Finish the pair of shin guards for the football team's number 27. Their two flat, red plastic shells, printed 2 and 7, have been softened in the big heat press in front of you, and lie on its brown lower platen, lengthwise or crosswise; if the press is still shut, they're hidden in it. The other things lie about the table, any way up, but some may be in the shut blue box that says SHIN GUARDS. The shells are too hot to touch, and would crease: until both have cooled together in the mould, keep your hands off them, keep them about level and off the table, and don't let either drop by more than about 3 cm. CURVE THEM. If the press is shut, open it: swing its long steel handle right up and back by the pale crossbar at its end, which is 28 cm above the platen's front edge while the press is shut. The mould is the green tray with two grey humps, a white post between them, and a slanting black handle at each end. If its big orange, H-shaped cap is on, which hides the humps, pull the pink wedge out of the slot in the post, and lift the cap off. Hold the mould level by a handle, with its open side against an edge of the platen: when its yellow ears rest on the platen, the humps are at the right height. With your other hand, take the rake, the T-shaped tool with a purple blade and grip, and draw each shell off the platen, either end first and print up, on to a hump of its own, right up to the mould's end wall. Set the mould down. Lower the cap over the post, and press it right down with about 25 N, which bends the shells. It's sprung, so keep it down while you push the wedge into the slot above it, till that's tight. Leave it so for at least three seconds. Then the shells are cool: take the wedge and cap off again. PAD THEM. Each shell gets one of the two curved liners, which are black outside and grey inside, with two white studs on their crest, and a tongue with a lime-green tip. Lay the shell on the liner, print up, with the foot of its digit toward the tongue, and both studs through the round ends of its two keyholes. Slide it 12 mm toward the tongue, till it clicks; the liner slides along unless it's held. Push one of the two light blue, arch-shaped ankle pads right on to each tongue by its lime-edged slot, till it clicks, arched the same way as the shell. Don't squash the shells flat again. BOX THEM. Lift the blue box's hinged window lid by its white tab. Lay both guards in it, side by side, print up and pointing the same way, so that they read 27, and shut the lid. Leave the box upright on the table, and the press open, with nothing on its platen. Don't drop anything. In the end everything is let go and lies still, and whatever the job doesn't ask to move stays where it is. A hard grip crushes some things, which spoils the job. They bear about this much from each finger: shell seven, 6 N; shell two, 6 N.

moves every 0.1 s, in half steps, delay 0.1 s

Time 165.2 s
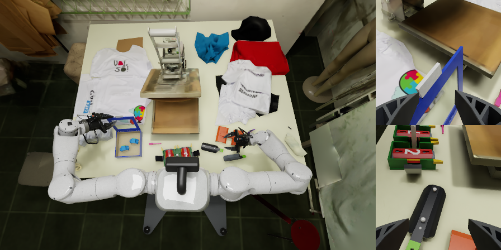C572 R557804314421561503496490599059e616712253 L383769342560564548563500422047e371707238

L494490494
L496490492
L496490492
L496490492
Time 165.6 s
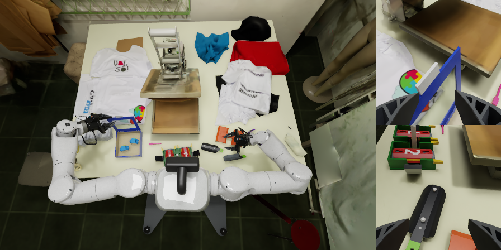C572 R557804314421561503496490599059e616712253 L382767340560564548563500422047e371707237

L496492492
L496492494
L496494494
L496494494
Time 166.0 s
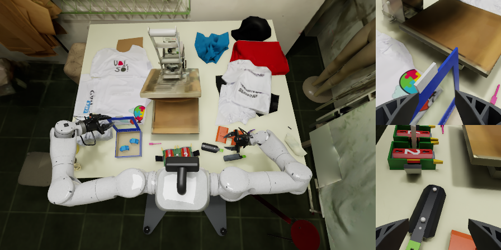C572 R557804314421561503496490599059e616712253 L382765339560564548563500422047e371707236

L496494494
L498494496
L498494496
L496494494
